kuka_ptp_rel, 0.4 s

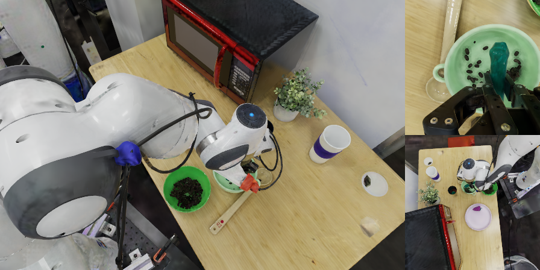R joints -8 14 -8 -137 6 152 -28, 486 -146 87, 1 0 -100, -11 99 0, 22. Camera 172 -264 940, 35 29 -89, 64 -77 0

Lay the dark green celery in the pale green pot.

PTP_REL {A1 -0.59, A2 5.51, A3 0.97, A4 0.81, A5 2.23, A6 4.62, A7 -1.73}
GRIP(0.0)
